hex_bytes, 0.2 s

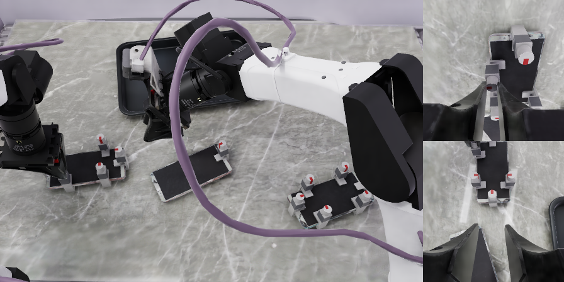R -117 583 433, -86 50 -12, -14 0 99, 36. L -287 637 374, -17 99 -2, -10 0 99, 14. Camera 711, 0 82 57, 100 0 0

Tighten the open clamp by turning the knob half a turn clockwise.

8008008008008008009507D17F384C78B7DEB15EBA
